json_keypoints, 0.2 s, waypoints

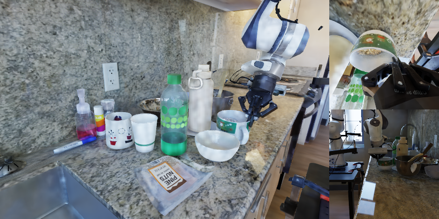R 373 -197 79, 4 50 -87, -100 3 -4, 7. Camera 207 445 330, 62 -72 -32, -76 -65 0
{"arm": {"points": [367.9, -256.8, 183.2, 386.5, -197.6, 79.7, 360.0, -196.8, 78.7]}}

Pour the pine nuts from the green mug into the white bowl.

{"arm": {"points": [365.5, -242.0, 240.3, 381.3, -193.7, 131.1, 360.8, -192.8, 130.5]}}
